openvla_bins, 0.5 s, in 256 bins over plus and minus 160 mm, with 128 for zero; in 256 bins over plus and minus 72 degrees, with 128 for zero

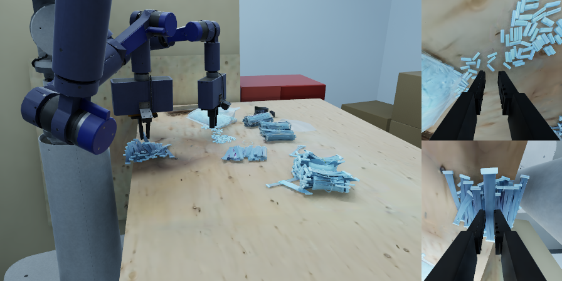R -176 -17 958, -3 92 39, -94 11 -32, 9. L 8 -55 1147, 2 94 33, -32 32 -89, 15. Camera 365, 0 -94 -33

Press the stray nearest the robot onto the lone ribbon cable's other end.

126 133 129 125 128 127 11 128 128 128 128 128 128 43
